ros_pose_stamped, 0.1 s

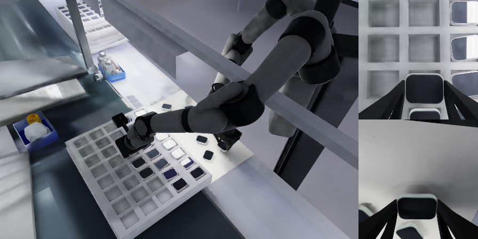R 185 107 14, 1 1 -100, -84 54 0, 47. L 518 295 100, 41 -30 -86, -59 -81 0, 47. Camera 170 806 846, 20 -67 -71, -96 -29 0
right_pose: {position: {x: 0.1852, y: 0.1074, z: 0.0139}, orientation: {x: -0.478, y: 0.878, z: 0.001, w: 0.005}}
right_gripper: {position: 0.0475}
left_pose: {position: {x: 0.5184, y: 0.2951, z: 0.1003}, orientation: {x: 0.917, y: -0.298, z: 0.250, w: 0.084}}
left_gripper: {position: 0.0473}

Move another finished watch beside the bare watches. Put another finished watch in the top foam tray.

right_pose: {position: {x: 0.1851, y: 0.1076, z: 0.0119}, orientation: {x: -0.478, y: 0.878, z: 0.001, w: 0.005}}
right_gripper: {position: 0.0412}
left_pose: {position: {x: 0.5174, y: 0.2948, z: 0.0950}, orientation: {x: 0.919, y: -0.295, z: 0.250, w: 0.083}}
left_gripper: {position: 0.0411}
